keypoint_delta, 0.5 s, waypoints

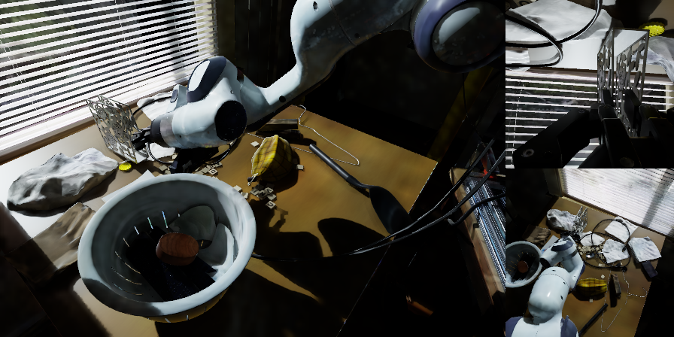R -272 445 645, -71 46 54, -58 5 -81, 19. Camera 545, 1 65 76, 100 -2 0

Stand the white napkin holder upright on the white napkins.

R560438484528497537476503468
